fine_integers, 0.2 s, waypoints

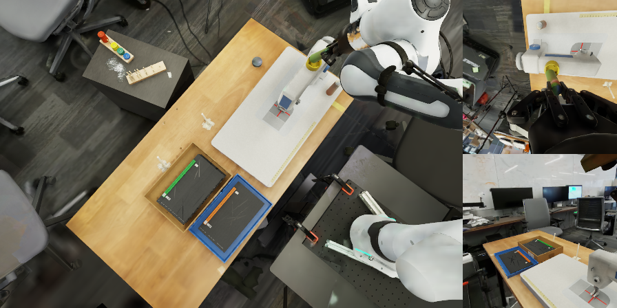R 520 -305 330, 31 -18 -93, -2 98 -20, 25. Camera 454 226 1007, 12 -14 -98, -76 -65 0
52002,-30541,32991,-772,28172,-2749,2461

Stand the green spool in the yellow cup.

51112,-30110,31906,-791,28164,-2742,0
